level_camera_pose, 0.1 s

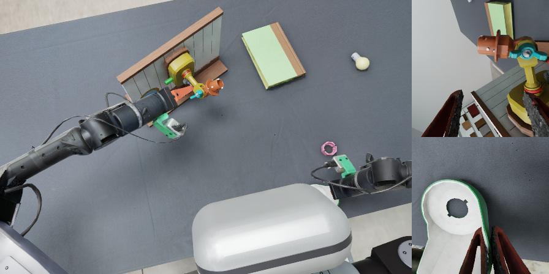R 381 968 96, -15 99 -6, 96 16 22, 3. L -57 751 325, 70 43 57, -55 83 5, 51. Camera 1029, 0 96 27, 100 0 0
R595742274485599494596516522003 L486688331570543557445583505051

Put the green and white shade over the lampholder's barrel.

R595742274485599494596516522000 L486688331570543557445583505050
